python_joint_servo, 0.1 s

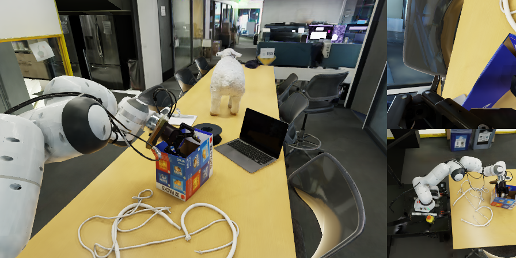R joints 26 54 -19 -67 -45 102 14, 747 -33 218, 5 -86 -51, -24 49 -84, 88. Camera -7 -272 706, 85 27 -44, 30 -95 -1
arm.servo_j([0.450, 0.947, -0.327, -1.161, -0.783, 1.784, 0.250])
arm.gripper.move(0.088)

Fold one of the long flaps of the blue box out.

arm.servo_j([0.462, 0.983, -0.339, -1.110, -0.788, 1.779, 0.270])
